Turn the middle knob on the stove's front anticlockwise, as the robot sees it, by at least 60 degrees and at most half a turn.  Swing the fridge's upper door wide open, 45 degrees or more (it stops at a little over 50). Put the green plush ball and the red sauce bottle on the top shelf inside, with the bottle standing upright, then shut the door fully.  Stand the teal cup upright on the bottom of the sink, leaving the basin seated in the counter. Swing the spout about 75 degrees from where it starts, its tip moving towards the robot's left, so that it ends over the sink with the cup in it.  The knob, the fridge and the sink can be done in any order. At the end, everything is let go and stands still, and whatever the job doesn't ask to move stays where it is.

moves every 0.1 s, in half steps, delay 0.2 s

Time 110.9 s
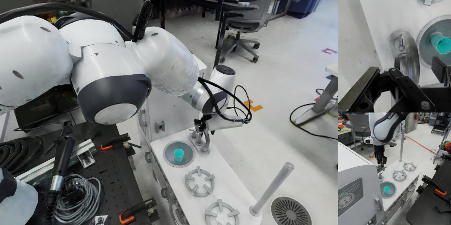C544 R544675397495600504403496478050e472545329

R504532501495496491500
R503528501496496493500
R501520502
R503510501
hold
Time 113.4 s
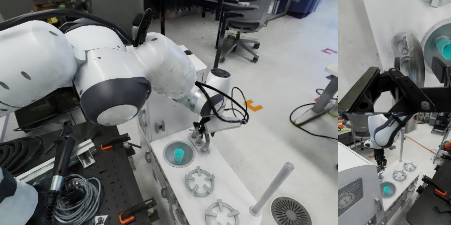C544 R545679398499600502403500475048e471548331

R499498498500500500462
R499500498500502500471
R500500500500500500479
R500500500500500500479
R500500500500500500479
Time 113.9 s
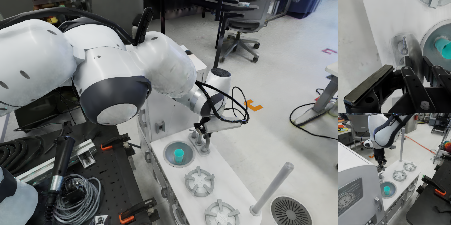C544 R545679397499600502403500475021e471547331

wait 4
R495500498500508500490
R492498496500516500490
R484498495500530500490
R480498496500540500490
R475498496502548499490
R474498498502552499490
R473498501501554497490
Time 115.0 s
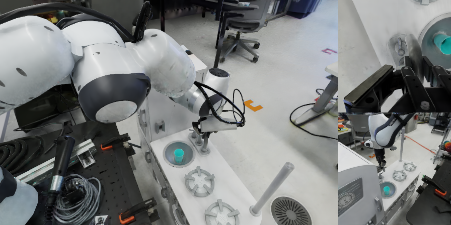C544 R542679397499600502400499493021e471545331

R471498501499556498490
R472498503499556498490
R472498505499556498490
R473498509499556498490
R473498509499556498490
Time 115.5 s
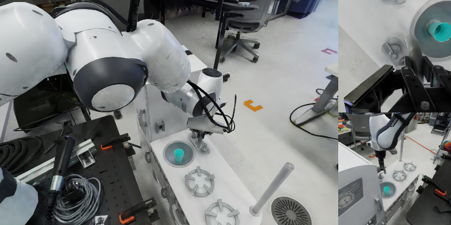C544 R537679397500600502403499525021e469541332

R475498513499556498490
R477498514499556498490
R478498516499556498490
R479498518499556498490
R481498517499554498490
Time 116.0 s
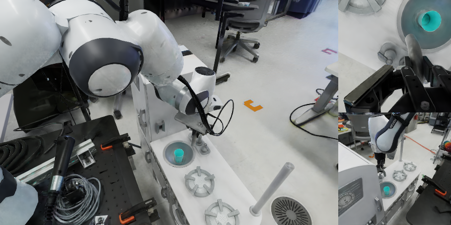C544 R532679400500600502418499557021e467538337

R483498518499552498490
R487498517499546498490
R490498514499540498490
R493498511499530498490
R494498508499524498490
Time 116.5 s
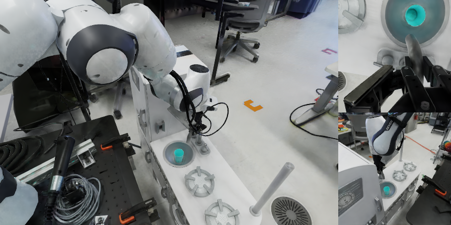C544 R529679403501600501441499580021e464537341

R498498505499516498490
R499498503499510498490
hold
hold
R502498499499502498525
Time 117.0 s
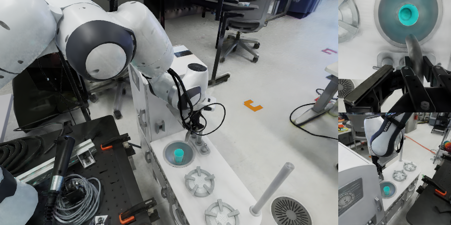C544 R528679404501600501450500587020e462536343

R502498499499502498525
R502498499500502500525
R500498506500500500517
R498498513502498499509
R496500512
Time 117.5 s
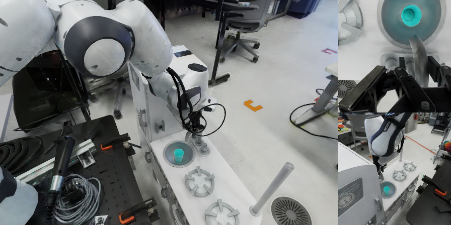C544 R528678403502600500452501588041e462536344

R497502510
R499502504
R503502501
R504502501
R503504501
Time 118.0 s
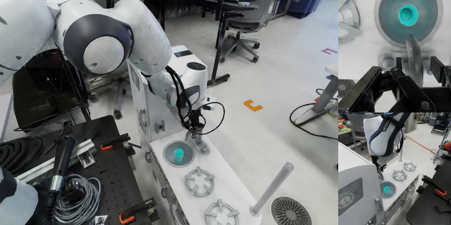C544 R528678404502600500452501588046e461535345

R503504501
R502490499
R502474499
R501452497501502502500
R500432494
R494416475507516502500
R488408458510528503500
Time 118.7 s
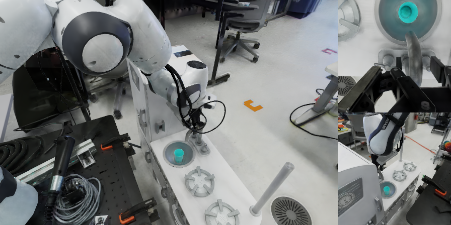C544 R529675405503600501452500588046e461533344

R484426446512534504500
R481448450511534502500
R478468459511530502500
R475482475510526503500
R477486487507518502500
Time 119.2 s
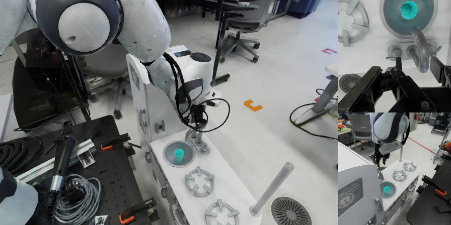C544 R531663398504600506465495593045e459522340

R480486492507518502500
R485486494509518501500
R487486492509518501500
R489488491509518501500
R490488495507514502500
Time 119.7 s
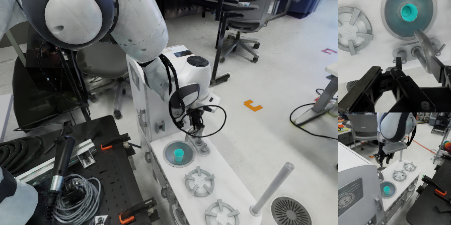C544 R529662394506599510475492596045e459518337

R490488501505510502500
R490488508503506503500
R491490511503506503500
R491490511503504503500
R491492511503504503500
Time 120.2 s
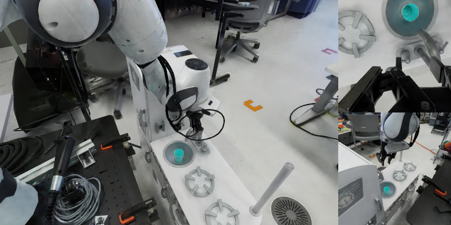C544 R528662391507599511479490597045e459516335

R492492509
R495494504
hold
hold
hold
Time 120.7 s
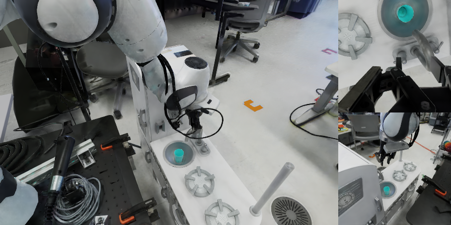C544 R527661393506599513481488598045e459516335

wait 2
R501502497500500500500e500502500
R504502499500506500500e500502500
R508504497503512501500e503504501
R512506498507522502500e504506501
R518508498511530502500e504510501
R525512498514540504500e507514502
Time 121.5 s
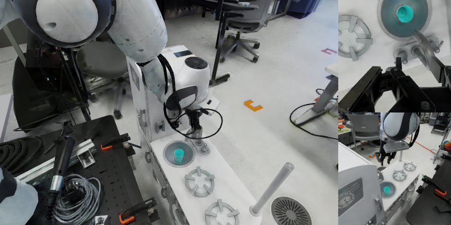C544 R527661393506599513485488598045e459516334

R530516496518548504500e510518503
R538520493520556504500e510524505
R544526487520564504500e513528506
R550532479520570502500e515534507
R553536469518574502500e515536507
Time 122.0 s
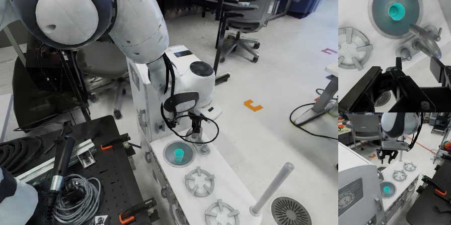C544 R530660391505598521513479597045e460516333

R557540462518580502500e516540509
R557542451518584502500e516542509
R558544442518588502500e517544511
R557546432516592503500e517546511
R554550422514594504500e518548511
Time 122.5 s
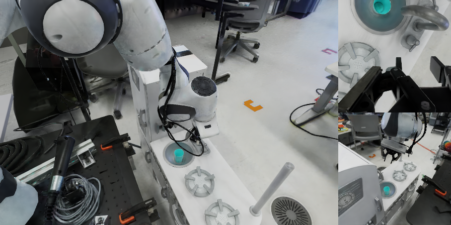C544 R536664384512595528558470576045e462519333

R547552414512596504500e518550509
R538556407510598505500e518550509
R525558401508598504500e518552509
R516560397506598504500e516552509
R502560396504598505500e516552509
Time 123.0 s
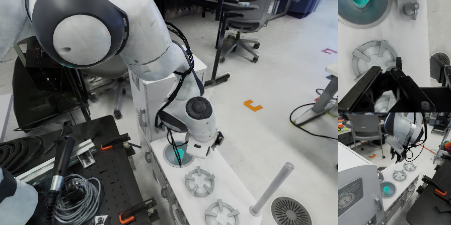C544 R541670368523594526592470526045e464523332

R492560395503596508500e516550509
R480560397501594508500e513550508
R471558402499590509500e513550508
R462556407498586507500e513548508
R455552416496582508500e511548509
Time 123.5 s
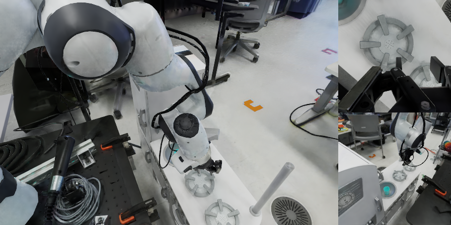C544 R537679350529595513592477467045e466528332

R453548423496576508500e511546507
R452544434494570506500e511546507
R451542443494564506500e511544507
R455538450494556506500e508542506
R462536458494546506500e508540506
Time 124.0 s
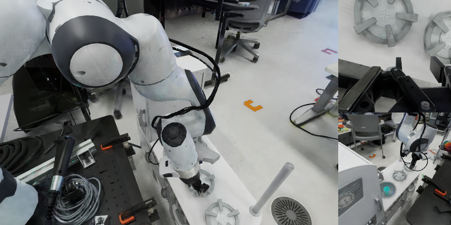C544 R525686335524597500562484423045e467532332

R468532467491536505500e508536506
R476528472493528504500e506534506
R482522479492522503500e504530507
R490518484492514503500e504526505
R498514488494508500500
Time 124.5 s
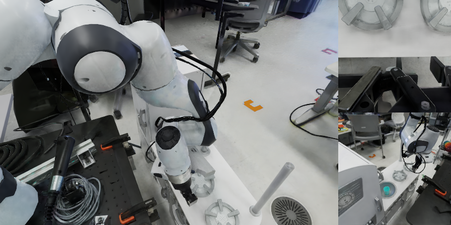C544 R518689330520598495546486412045e468534332

R501514491494506500500
R501514491494506500500
R501514491494504500500
R502514493494502500500
R502512495
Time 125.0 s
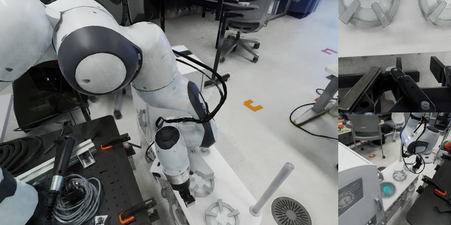C544 R517689329519598493541485410045e468535332

R503508497
hold
hold
R500496500
R500494500
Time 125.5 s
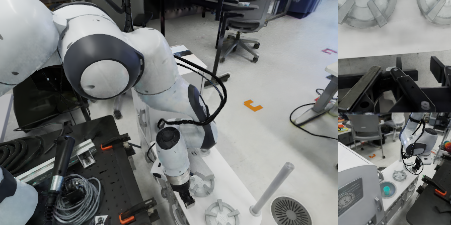C544 R518691329519598490541483410045e469538333

R497496499
R497496499
R498496501
R498496501
R498496501
R498496501
R498496501
R498496501
R498496501
R498496501
R496496501
R496498501
R496498501
hold
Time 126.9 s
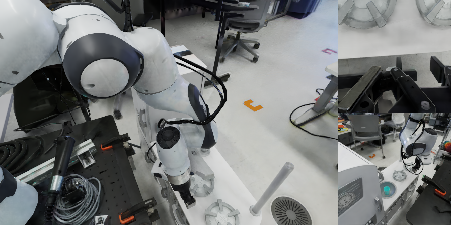C544 R518691328520598490541483411045e468538333

hold
hold
hold
hold
R490520501502500499460
R480536498504500499460
